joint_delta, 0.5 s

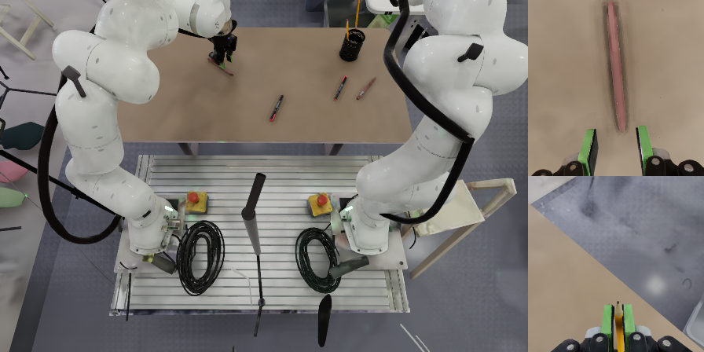R joints -4 12 -1 -102 59 136 -85, 743 -368 262, 54 54 -64, 71 -71 -1, 6. L joints -29 23 5 -102 -1 125 -75, 590 138 62, 0 1 -100, 79 -62 0, 35. Camera -254 -18 960, 36 0 -93, 0 -100 0

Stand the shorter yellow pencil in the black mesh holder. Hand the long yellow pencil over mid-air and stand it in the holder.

R487519508452563528409494 L506537499496491541515499
